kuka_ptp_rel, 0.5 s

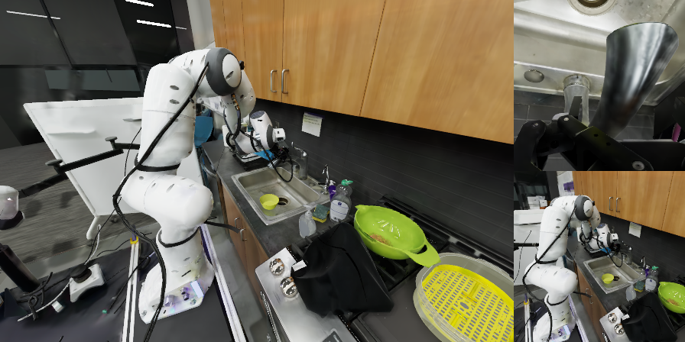R joints 36 22 -5 -122 -22 175 38, 593 368 314, 48 21 -85, -26 96 9, 88. Camera 38 -426 760, 40 78 -47, 88 -48 -4

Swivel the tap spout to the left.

PTP_REL {A1 2.80, A2 5.70, A3 0.54, A4 9.26, A5 3.27, A6 -3.71, A7 6.09}
GRIP(87.8)
